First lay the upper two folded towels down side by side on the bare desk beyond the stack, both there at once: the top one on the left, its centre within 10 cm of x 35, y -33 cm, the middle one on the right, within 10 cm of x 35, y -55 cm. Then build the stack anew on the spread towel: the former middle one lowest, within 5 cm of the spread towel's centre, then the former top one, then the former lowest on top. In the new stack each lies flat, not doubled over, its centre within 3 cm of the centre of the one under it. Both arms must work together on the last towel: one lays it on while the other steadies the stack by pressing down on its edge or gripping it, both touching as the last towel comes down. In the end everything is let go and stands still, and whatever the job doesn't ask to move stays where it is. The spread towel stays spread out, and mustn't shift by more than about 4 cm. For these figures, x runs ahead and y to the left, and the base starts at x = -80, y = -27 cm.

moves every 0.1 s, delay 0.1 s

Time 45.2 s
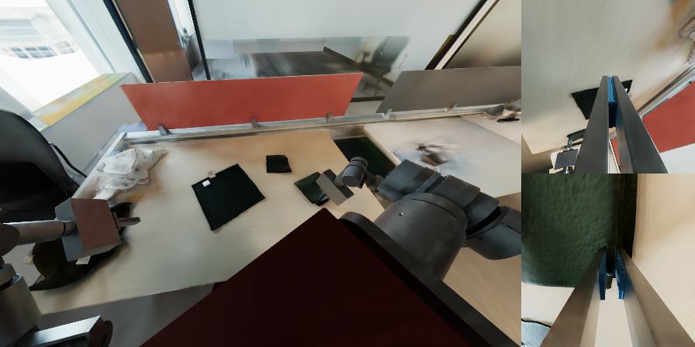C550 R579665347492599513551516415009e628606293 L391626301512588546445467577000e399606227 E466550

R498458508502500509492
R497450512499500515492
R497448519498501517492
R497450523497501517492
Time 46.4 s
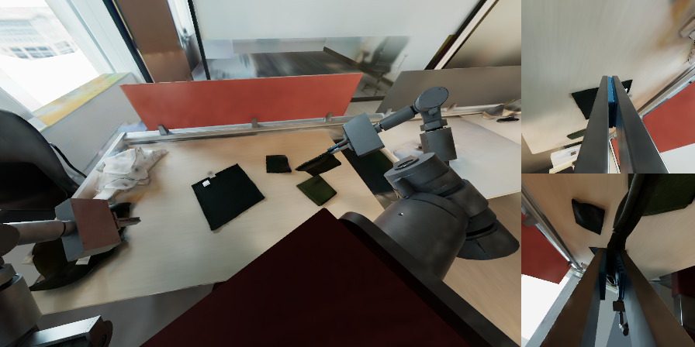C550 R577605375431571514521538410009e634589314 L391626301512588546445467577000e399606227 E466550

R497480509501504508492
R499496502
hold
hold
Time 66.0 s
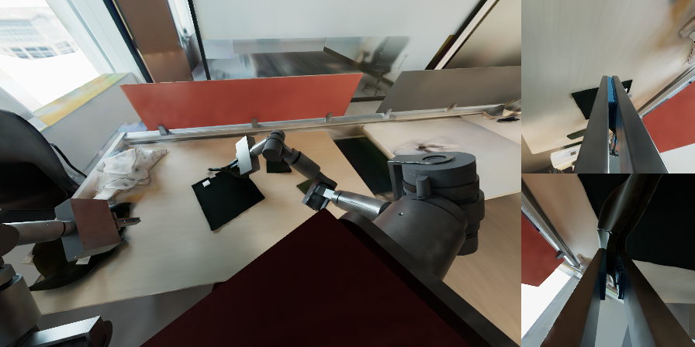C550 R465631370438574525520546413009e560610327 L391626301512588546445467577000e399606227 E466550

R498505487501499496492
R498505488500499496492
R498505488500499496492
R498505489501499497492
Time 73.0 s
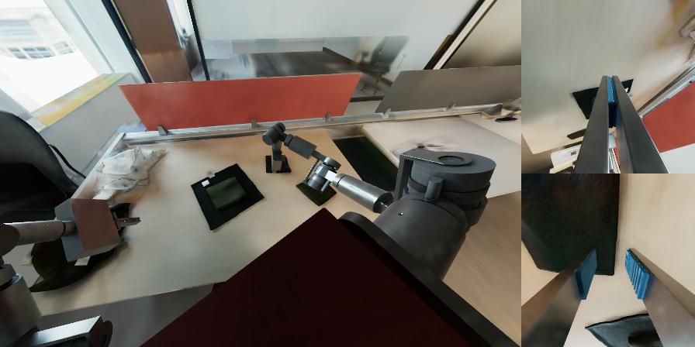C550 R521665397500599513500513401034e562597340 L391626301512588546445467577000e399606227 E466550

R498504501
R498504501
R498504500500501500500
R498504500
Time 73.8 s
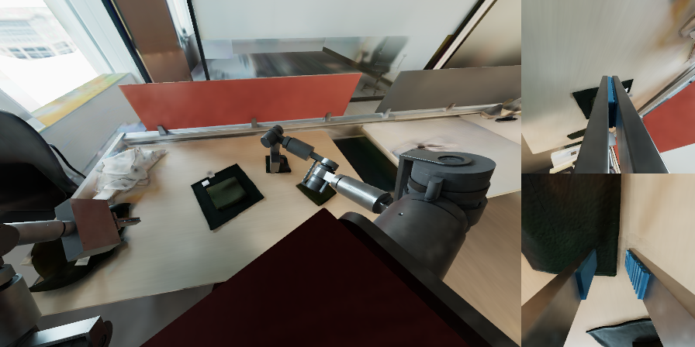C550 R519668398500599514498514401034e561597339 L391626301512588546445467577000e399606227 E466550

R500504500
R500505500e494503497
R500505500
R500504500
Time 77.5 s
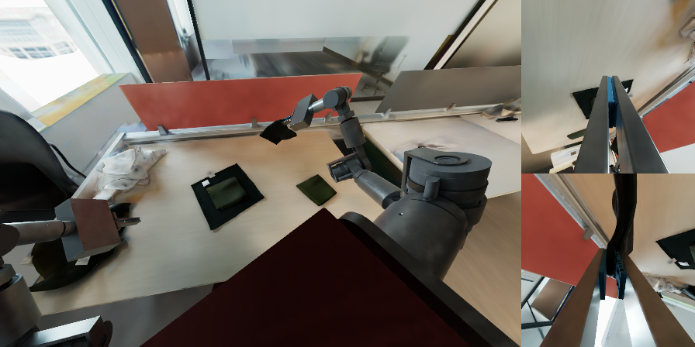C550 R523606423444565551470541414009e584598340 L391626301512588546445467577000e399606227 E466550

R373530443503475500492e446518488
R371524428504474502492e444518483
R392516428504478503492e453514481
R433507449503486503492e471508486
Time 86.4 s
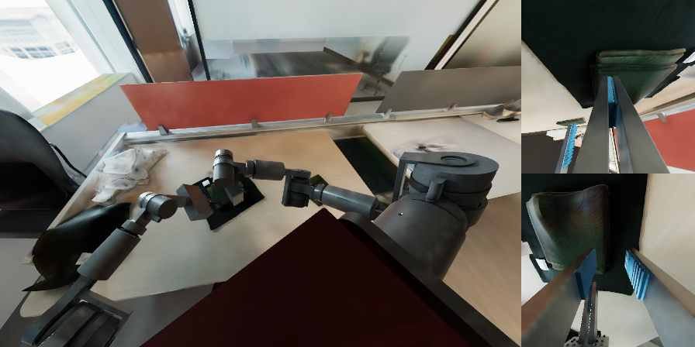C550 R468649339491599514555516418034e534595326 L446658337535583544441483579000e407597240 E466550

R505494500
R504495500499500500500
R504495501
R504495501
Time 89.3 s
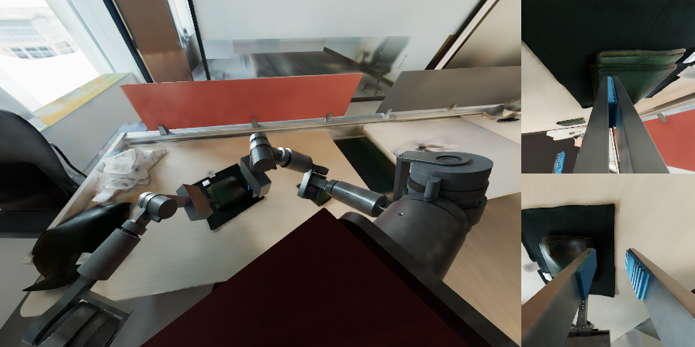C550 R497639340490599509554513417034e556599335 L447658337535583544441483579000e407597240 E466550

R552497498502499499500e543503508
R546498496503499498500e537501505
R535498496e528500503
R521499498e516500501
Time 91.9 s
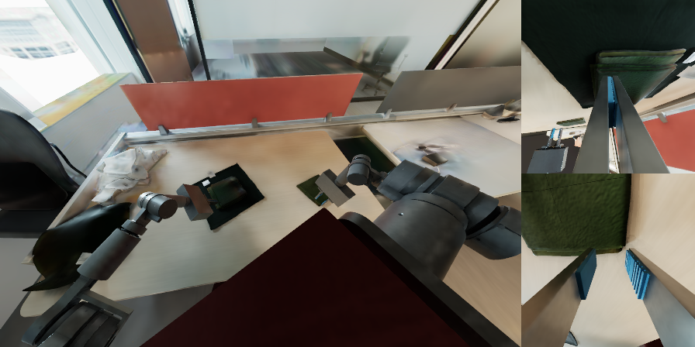C550 R580664343490599509554513417034e632601294 L447658337535583544441483579000e407597240 E466550

R519499503502498497500e509491493
R507500501e503497498
hold
hold
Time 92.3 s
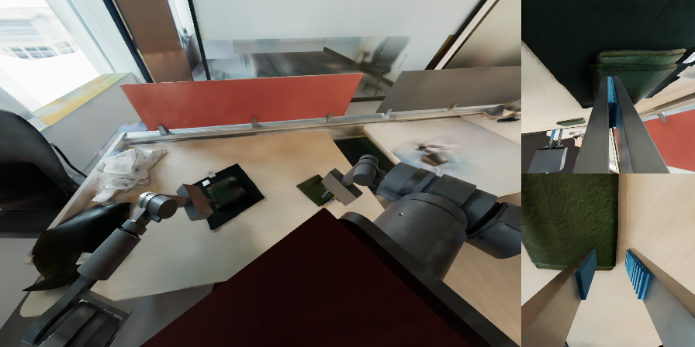C550 R585663344493599511556513418034e635598292 L447658337535583544441483579000e407597240 E466550

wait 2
R500502501
R501503501
R501504501
R501504501
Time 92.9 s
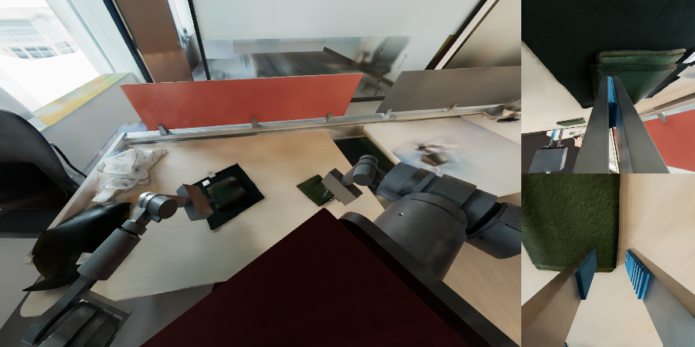C550 R585664345493599512556514418034e635598292 L447658337535583544441483579000e407597240 E466550

R501504501
R501504501
R501504501
R501504501
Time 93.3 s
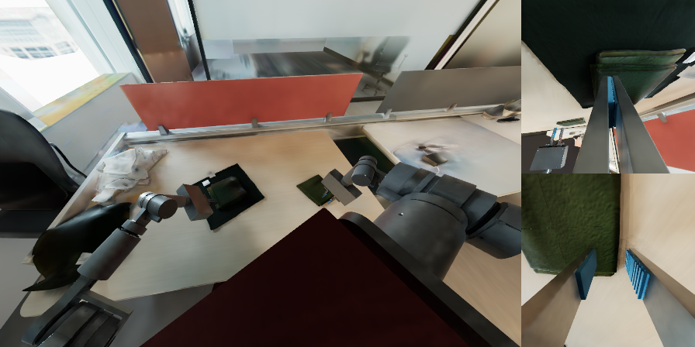C550 R586666346493599512556514418034e635598291 L447658337535583544441483579000e407597240 E466550

R501504501
R501504501
R500503501
R500503500
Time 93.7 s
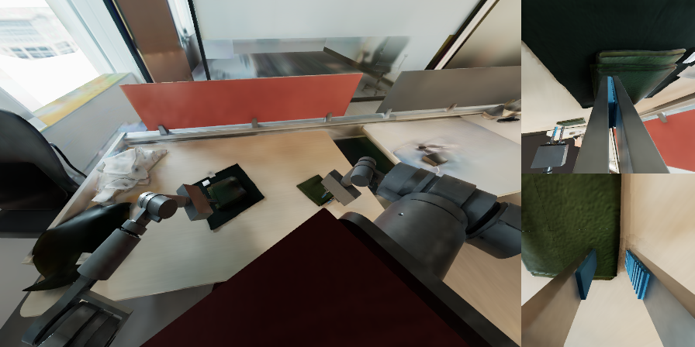C550 R586667346493599512556514418034e635598291 L447658337535583544441483579000e407597240 E466550

R500504500
R500504501
R500504500
R500505500
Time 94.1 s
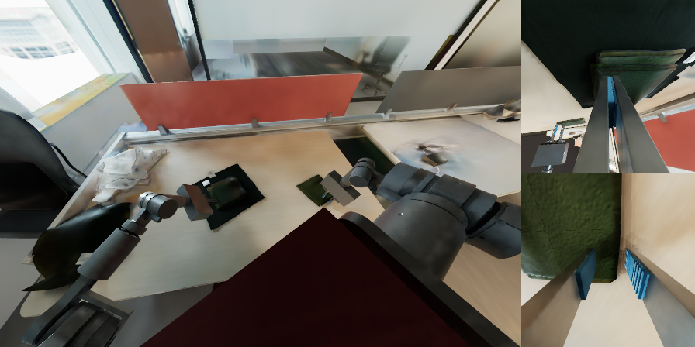C550 R586669346493599512556514418034e634599290 L447658337535583544441483579000e407597240 E466550

R500505500
R500504500
R500504500
R500505500
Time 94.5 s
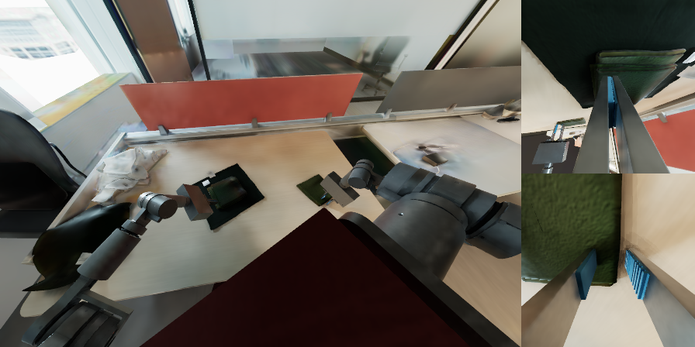C550 R586671347493599512556514418034e634599290 L447658337535583544441483579000e407597240 E466550

R500500500
R500500500
R500501500
R500499500
R500498499
R500498499
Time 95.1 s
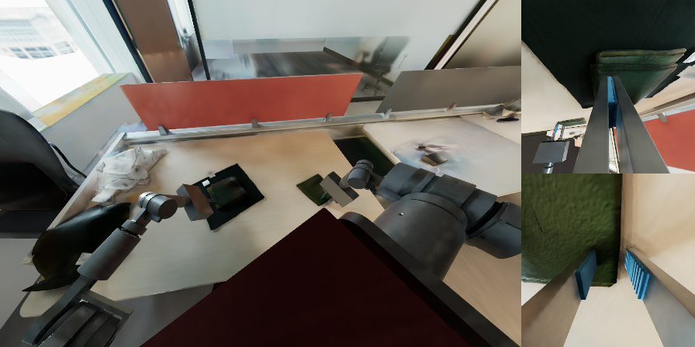C550 R586671347492599512556514418034e634599290 L447658337535583544441483579000e407597240 E466550

hold
R500500500500500500466
R500500500500500500466
R501501499500500500489
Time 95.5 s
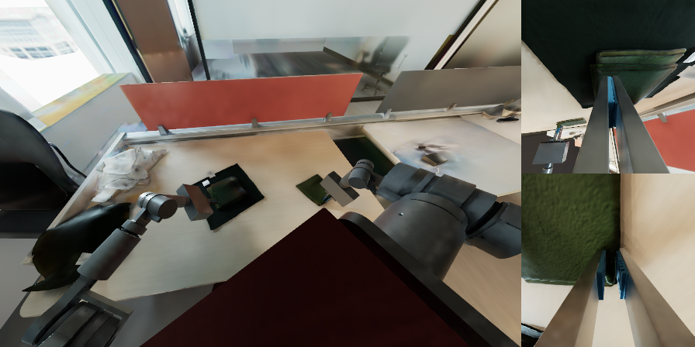C550 R586670347493599513556515419009e634599290 L447658337535583544441483579000e407597240 E466550

R500500499500500500492
R500500500500500500492
R500500500500500500492
R499485501502500502492
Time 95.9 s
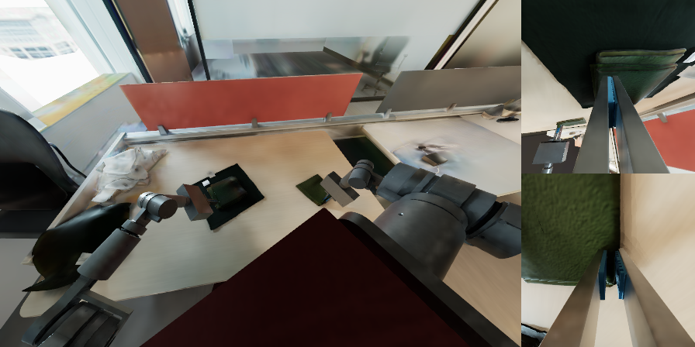C550 R586670347492599513556515419009e635598290 L447658337535583544441483579000e407597240 E466550

R498470503505500504492
R497458508502500509492
R497450511497500515492
R496449518497501517492
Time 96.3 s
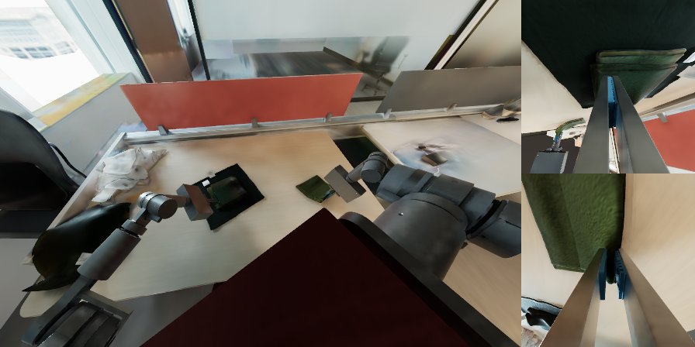C550 R584654349478597513553523419009e639593290 L447658337535583544441483579000e407597240 E466550

R496450523497502517492
R497450528497502517492
R498451531497502517492
R499452532497502516492
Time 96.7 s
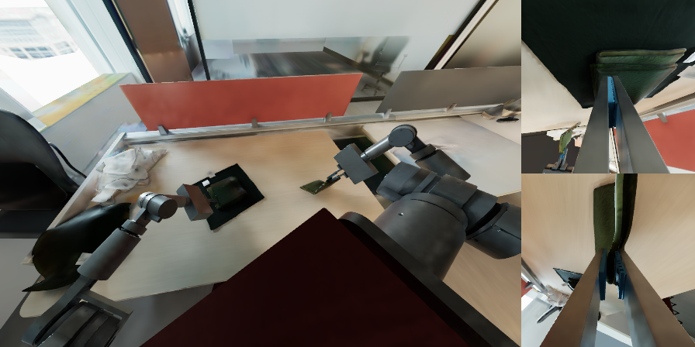C550 R583630362452587509542532415009e641585300 L447658337535583544441483579000e407597240 E466550

R499452531496502516492
R498451529497504517492
R497451526498505518492
R496458521500506516492
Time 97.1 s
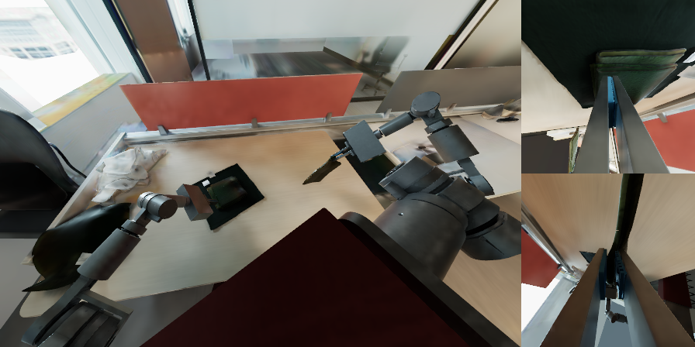C550 R582612373433574508530536412009e641579307 L447658337535583544441483579000e407597240 E466550

R494462517501507514492
R497480508501503508492
R500496502
hold
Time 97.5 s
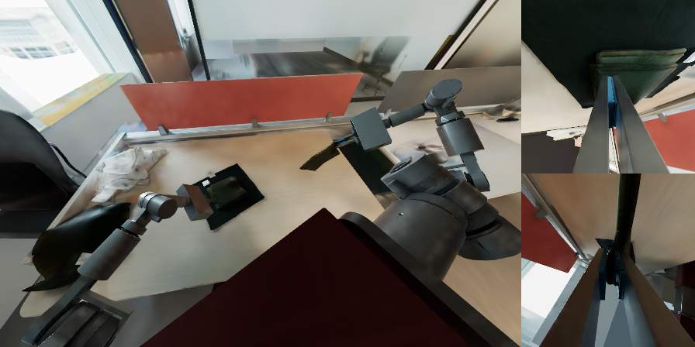C550 R581602377425565513520541411009e641578310 L447658337535583544441483579000e407597240 E466550

hold
hold
R496504502e497505502
R484514508498502500492e489517508
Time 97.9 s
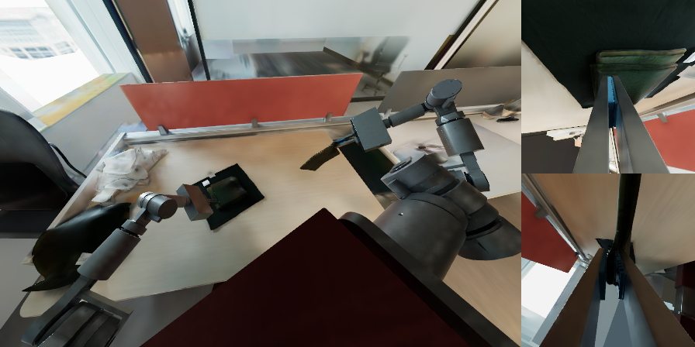C550 R581603377425565513520541411009e639581311 L447658337535583544441483579000e407597240 E466550

R468523516497503501492e478529516
R451525522499502502492e466536524
R436519525e456536530
R426507525502500501492e449528534
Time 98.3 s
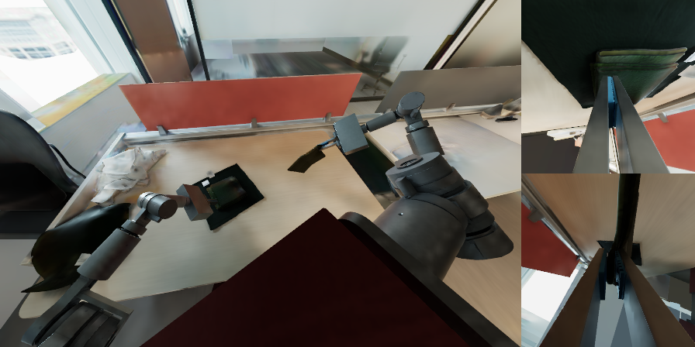C550 R561613386425565513516537409009e627591320 L447658337535583544441483579000e407597240 E466550

R427494524505500501492e450519533
R439488519506499501492e457510527
R462490510504499500492e473503517
R485495503e490500507
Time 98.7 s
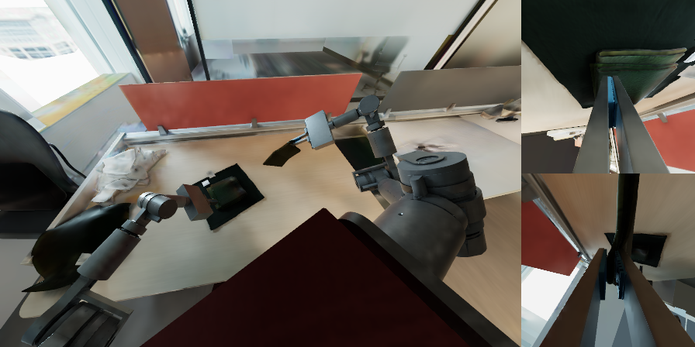C550 R535611393424563516517543411009e611598330 L446658337535583544440483579000e407597240 E466550

R498499501
hold
hold
hold
R491503503499501501492e493502503
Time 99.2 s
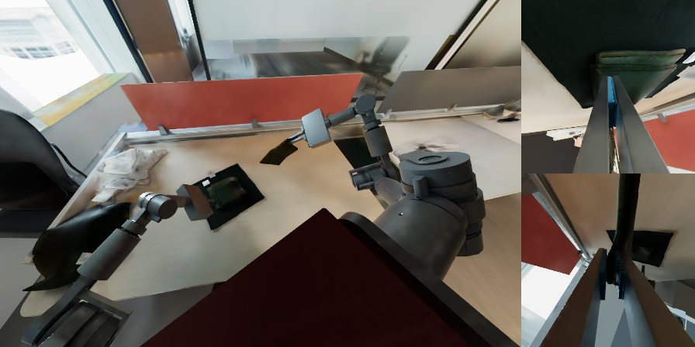C550 R535610393424563517517544412009e606599332 L447658337535583544441483579000e407597240 E466550

R468510509497502501492e476507508
R438516513496503501492e455509514
R413516513497503502492e439509515
R396511507e428505513
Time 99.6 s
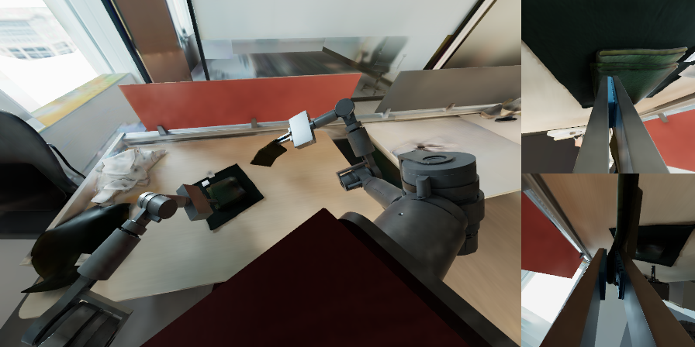C550 R511616399424562517511539409009e591601335 L446658337535583544441483579000e407597240 E466550

R391501498503500500492e425498509
R398489490506499500492e431493504
R418485487507498500492e446490501
R449488490505498500492e467492499
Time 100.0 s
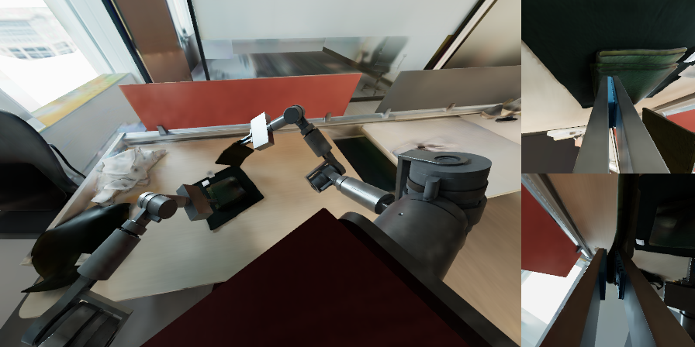C550 R468614396424561520513545412009e566600338 L446658337535583544440483579000e407597240 E466550

R481495495e487497499
R497499500
hold
hold
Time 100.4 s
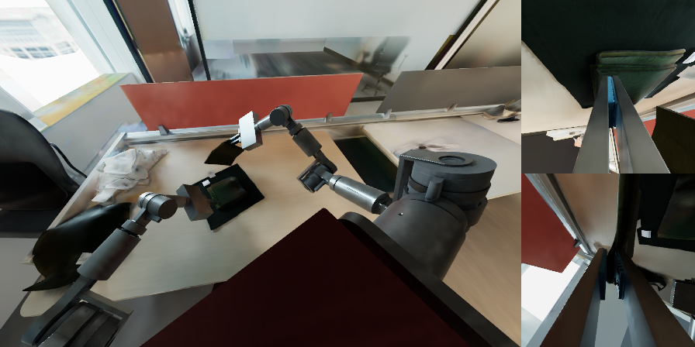C550 R464613395424561521513546412009e559599338 L446658337535583544441483579000e407597240 E466550

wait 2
L501501501
L501503502
L501503502
L502502502
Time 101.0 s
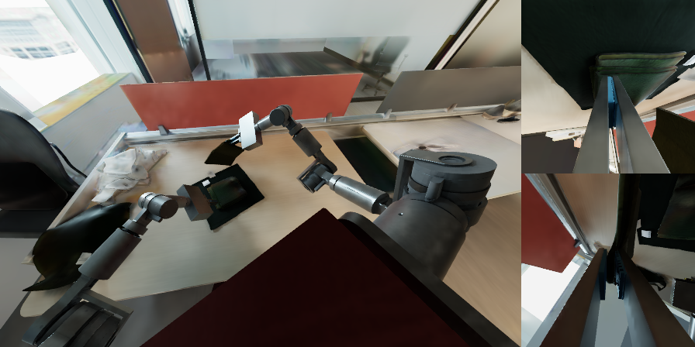C550 R464613395424561521513546412009e559599338 L446659337535583544440484579000e407597241 E466550

L501503502
L501503503
L502503503
L502502502
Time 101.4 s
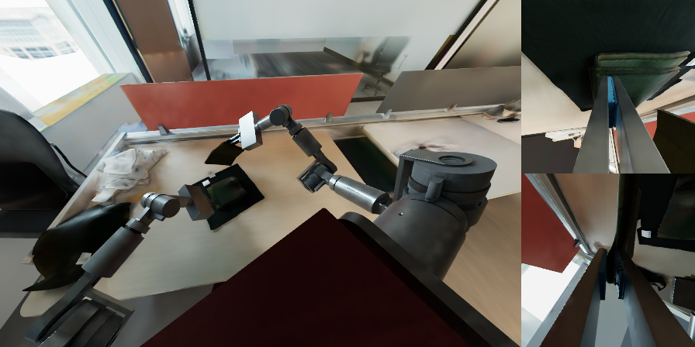C550 R464613395424561521513546412009e559599338 L447660338535583544440483579000e409596241 E466550

L502502502
L501503503
L501503502e498495503
L502502502e498496502
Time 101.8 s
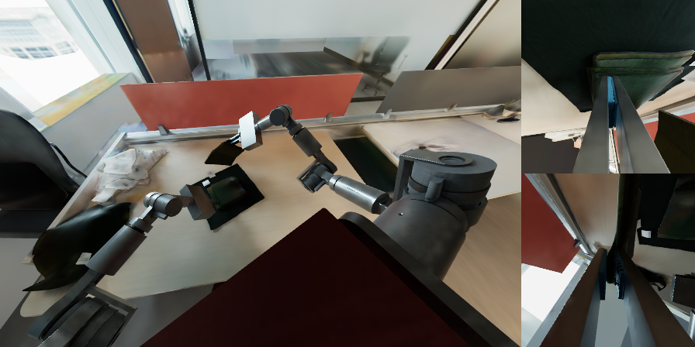C550 R464613395424561521513546412009e559599338 L448661339535583544440484579000e409595242 E466550

L501503501
L501504501
L501504500
L500504500
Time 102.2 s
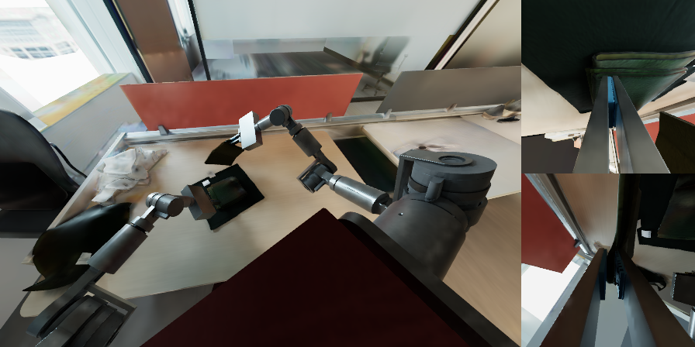C550 R464613395424561521513546412009e559599338 L448663339535583544440484579000e409594243 E466550

L500504500
L500504500
L500504500
L500504500
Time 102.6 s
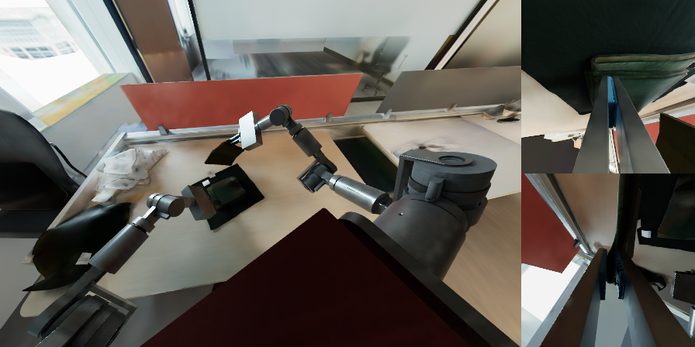C550 R464613395424561521513546412009e559599338 L448664340535583544440483578000e410595243 E466550

L500504500
L500503500
L500503500
L501504501
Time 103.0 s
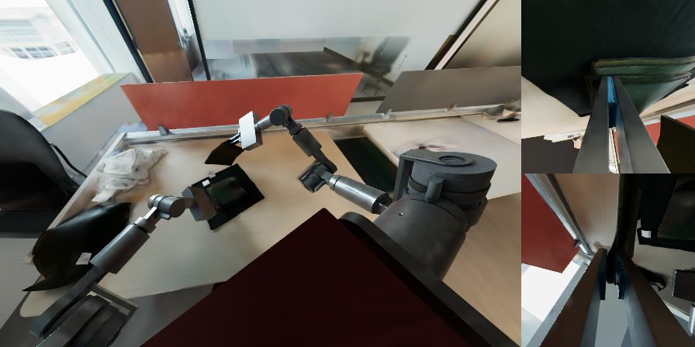C550 R464613395424561521513546412009e559599338 L447666340535583544440483578000e410595243 E466550

L501504500
L500500500
L500500500
hold
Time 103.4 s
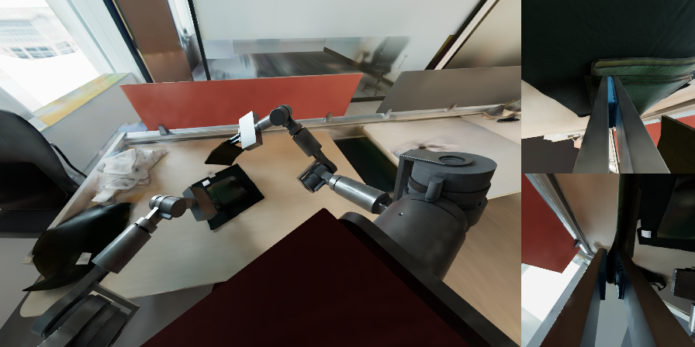C550 R464613395424561521513546412009e560599338 L448666340535582545440483578000e411595243 E466550

hold
R501504496
R502509492
R503512492500500498492 L500501500
R503512492
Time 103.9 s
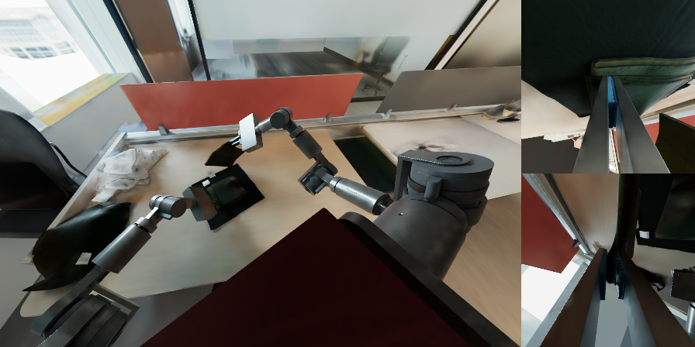C550 R464616393424562521513546412009e561601337 L448666340535582545440483578000e411595243 E466550

R503511492 L500501500
R503512492500500499492
R502511492 L500501500
R501506490501499497492
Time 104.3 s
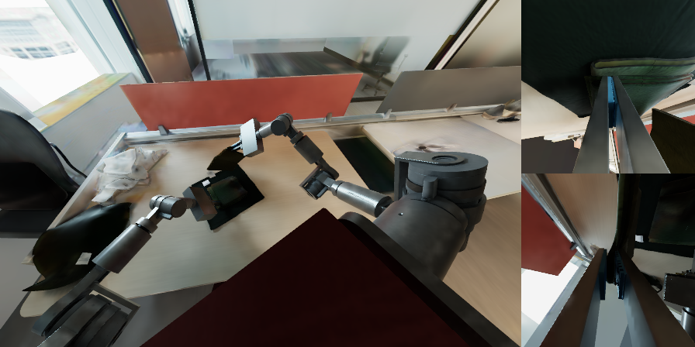C550 R466621389426563521515547413009e562604334 L448666340535582545440483578000e411595243 E466550

R501503487501499496492
R500502486500499497492
R500502486500499496492
R501502487501499496492
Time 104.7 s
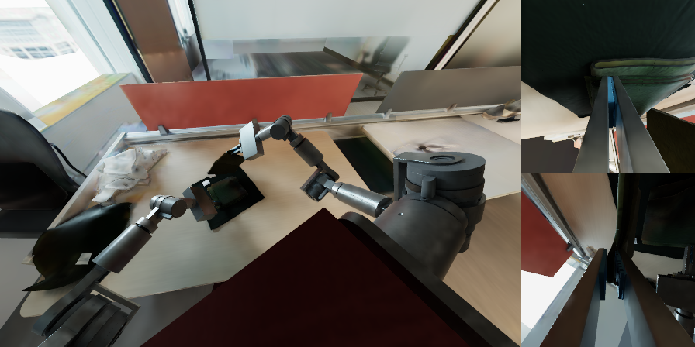C550 R466621384429567521518546413009e562605333 L448667340535582545440483578000e411595243 E466550

R501502487501498497492
R501503486501498496492
R500502488501499496492
R499503488500499497492
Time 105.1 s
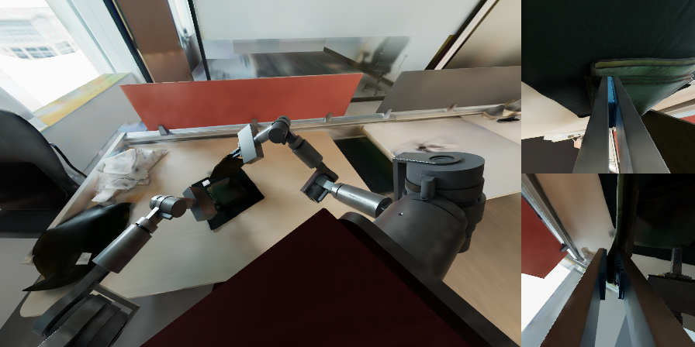C550 R466622378432571520523546414009e561605333 L448667340535582545440483578000e411595243 E466550

R499504487501499497492
R499505487501499496492
R499505487501499496492
R499504487501499496492
